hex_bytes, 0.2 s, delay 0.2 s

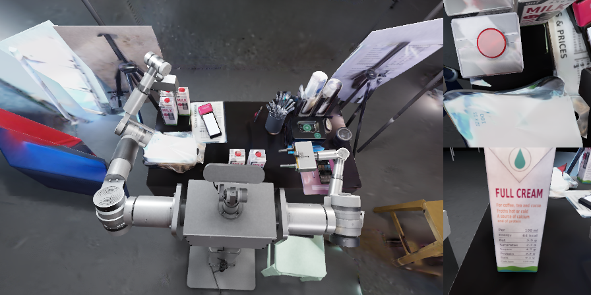R 334 1148 561, -98 18 -1, -1 -1 100, 79. L -267 1023 873, 4 98 21, 99 -2 -14, 80. Camera 1310, 2 88 48, 100 -2 0

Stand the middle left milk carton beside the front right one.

8008008008008008000127E97DD8D27F58067D2000
